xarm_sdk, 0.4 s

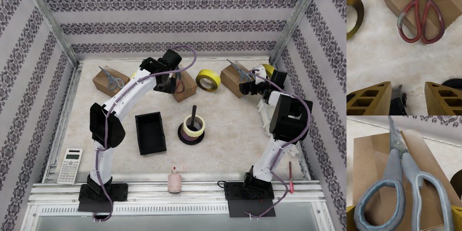R 511 -374 96, 79 32 -52, 38 -93 1, 81. L 406 38 194, 40 -7 -91, -21 -98 -2, 32. Camera -169 3 961, 49 1 -87, -1 -100 -1
right.set_servo_cartesian([511.2, -373.9, 96.2, 179.2, -58.9, 22.8])
right.set_gripper_position(740)
left.set_servo_cartesian([405.7, 38.4, 193.7, -178.8, -23.9, -12.6])
left.set_gripper_position(296)

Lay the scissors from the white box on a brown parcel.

right.set_servo_cartesian([509.4, -374.4, 93.4, 180.0, -58.0, 22.5])
right.set_gripper_position(850)
left.set_servo_cartesian([405.8, 38.3, 193.7, -178.8, -24.0, -12.5])
left.set_gripper_position(288)
